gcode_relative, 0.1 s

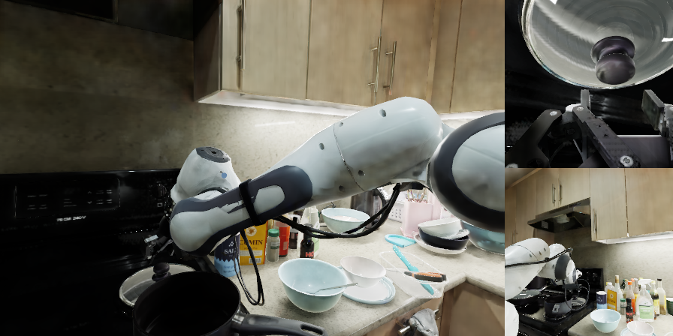R 828 400 136, 53 24 -81, -42 91 0, 56. Camera 175 467 442, 89 -45 -11, -45 -89 3

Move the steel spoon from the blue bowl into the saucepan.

G91 G1 X-0.6 Y-1.0 Z4.9 A0.1 B0.0 C-0.1 S56.0
